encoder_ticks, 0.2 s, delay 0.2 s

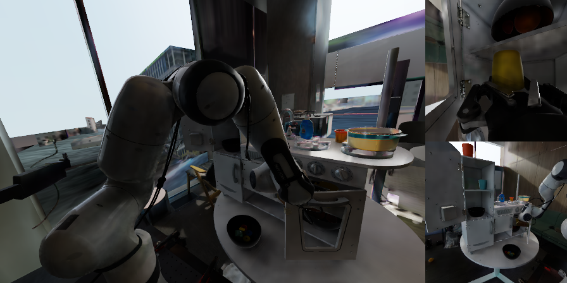R joints -54 29 25 -118 -157 137 155, 621 -395 286, 67 -67 -31, 71 70 2, 80. Camera -75 -370 681, 75 61 -24, 60 -79 -11
1433,2381,2332,702,261,3611,3806,80

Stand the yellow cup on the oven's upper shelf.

1436,2331,2337,626,286,3582,3811,88
